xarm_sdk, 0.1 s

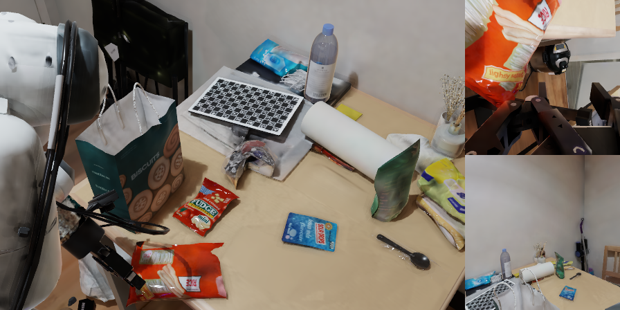R 243 134 94, 18 -76 -63, -14 -65 75, 51. Camera -8 -330 971, 54 44 -72, 64 -77 0
arm.set_servo_cartesian([243.4, 133.7, 93.7, 130.0, -12.6, 2.8])
arm.set_gripper_position(488)

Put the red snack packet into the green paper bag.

arm.set_servo_cartesian([254.5, 157.3, 89.3, 126.2, -7.3, 8.8])
arm.set_gripper_position(496)
